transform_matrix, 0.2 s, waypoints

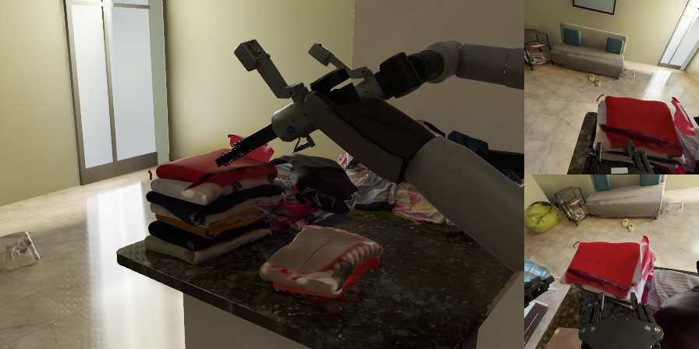R 587 -64 236, 85 2 -53, -11 -97 -22, 47. L 666 116 229, 79 -38 -48, -34 -92 18, 47. Camera 372 1028 443, 24 -94 -26, -97 -25 0
right matrix: 0.522 -0.111 0.846 0.587 -0.246 -0.969 0.024 -0.064 0.817 -0.220 -0.533 0.236; gripper: 0.047
left matrix: 0.513 -0.337 0.790 0.666 -0.021 -0.924 -0.381 0.116 0.858 0.179 -0.481 0.229; gripper: 0.047

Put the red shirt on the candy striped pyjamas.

right matrix: 0.511 -0.149 0.847 0.612 -0.211 -0.976 -0.044 -0.078 0.833 -0.156 -0.530 0.248
left matrix: 0.492 -0.366 0.790 0.698 -0.078 -0.922 -0.379 0.100 0.867 0.125 -0.482 0.242
